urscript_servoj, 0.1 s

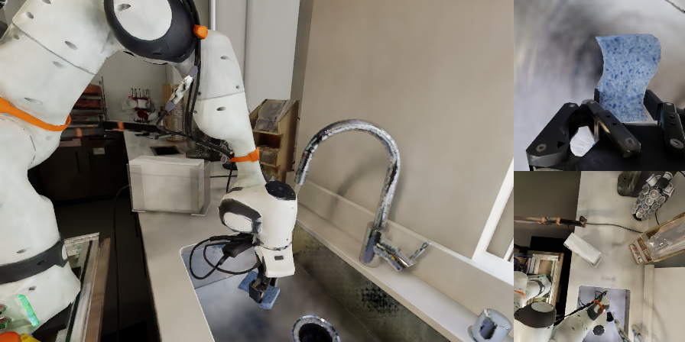R joints -12 36 1 -130 34 166 18, 494 -95 -108, 5 15 -99, 89 45 12, 61. Camera 207 -533 422, 45 84 -31, 89 -46 6
servoj([-0.2029, 0.6325, 0.0200, -2.2678, 0.5991, 2.8939, 0.3163])
rq_move(79)

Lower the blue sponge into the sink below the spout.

servoj([-0.1401, 0.7336, -0.0349, -2.1680, 0.5841, 2.8895, 0.4061])
rq_move(196)
